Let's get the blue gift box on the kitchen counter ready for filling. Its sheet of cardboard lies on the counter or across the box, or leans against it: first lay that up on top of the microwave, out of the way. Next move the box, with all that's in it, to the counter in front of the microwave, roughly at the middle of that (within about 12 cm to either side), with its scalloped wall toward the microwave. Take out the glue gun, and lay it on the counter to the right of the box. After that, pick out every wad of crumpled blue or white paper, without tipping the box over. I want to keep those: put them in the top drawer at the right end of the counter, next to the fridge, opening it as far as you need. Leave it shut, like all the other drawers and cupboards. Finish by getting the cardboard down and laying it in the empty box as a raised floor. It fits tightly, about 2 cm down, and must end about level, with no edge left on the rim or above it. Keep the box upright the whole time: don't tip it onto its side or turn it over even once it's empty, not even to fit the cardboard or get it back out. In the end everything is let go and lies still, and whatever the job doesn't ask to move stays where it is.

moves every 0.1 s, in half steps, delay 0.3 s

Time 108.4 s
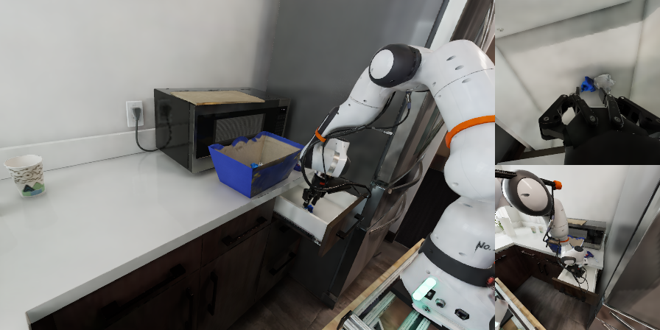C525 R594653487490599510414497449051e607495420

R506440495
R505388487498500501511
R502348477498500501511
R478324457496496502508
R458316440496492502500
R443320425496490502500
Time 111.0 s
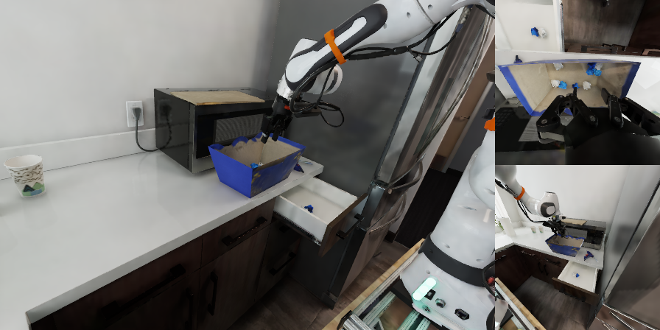C525 R523574462480597514433497426062e608459375

R453524542505498497500
R474512534
R482506528
R485506525
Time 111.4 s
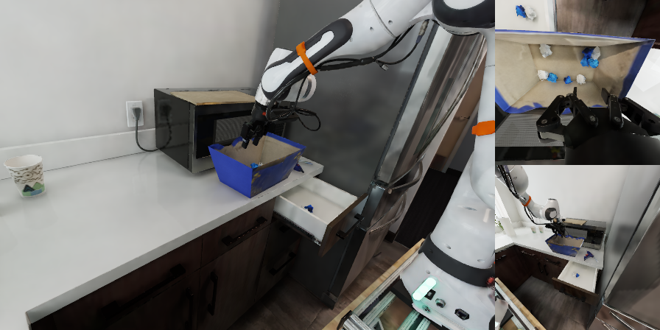C525 R511581465480597514435498424062e598464381

R486508522
R489510519
R493510514
R495506509
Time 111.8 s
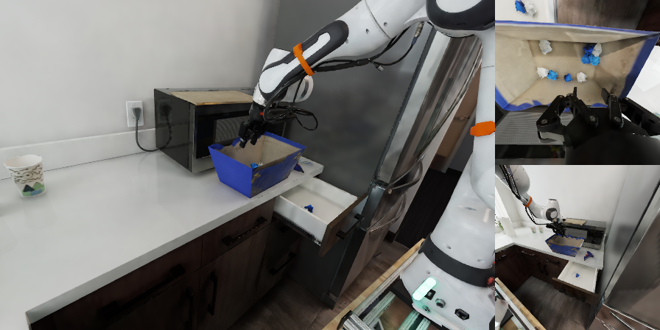C525 R510581466480597515436498424062e597465382

R500502504
hold
R504496498
R503496496
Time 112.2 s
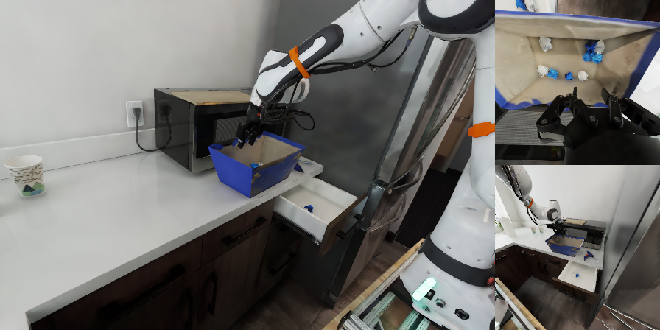C525 R508582469481597516435500424062e595467384

R503498496
R502498495
R502498495
R504498494
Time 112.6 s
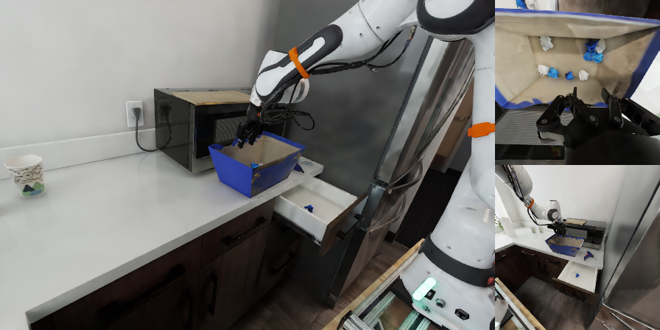C525 R508582469481597516435500424062e595467384

R505498496
R505498496
R505498496
R505498496
R505498496
R505498496
R505498496
R503498496
R503498496
R503500496
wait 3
